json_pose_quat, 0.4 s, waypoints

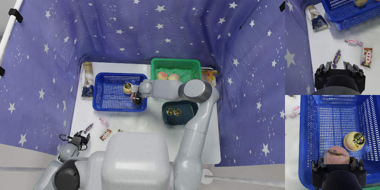R 488 9 76, 12 24 -96, 99 -1 12, 77. L 239 320 64, 55 -2 -83, -30 -94 -17, 42. Camera 29 -48 1416, 34 1 -94, 5 -100 1
{"right": {"position": [0.488, 0.009, 0.076], "rotation": [0.044, -0.700, -0.702, -0.128], "gripper": 0.077}, "left": {"position": [0.239, 0.320, 0.064], "rotation": [0.041, -0.942, 0.171, -0.286], "gripper": 0.042}}

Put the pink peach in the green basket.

{"right": {"position": [0.540, -0.013, 0.150], "rotation": [0.034, -0.728, -0.671, -0.137], "gripper": 0.070}, "left": {"position": [0.239, 0.321, 0.064], "rotation": [0.041, -0.942, 0.172, -0.287]}}
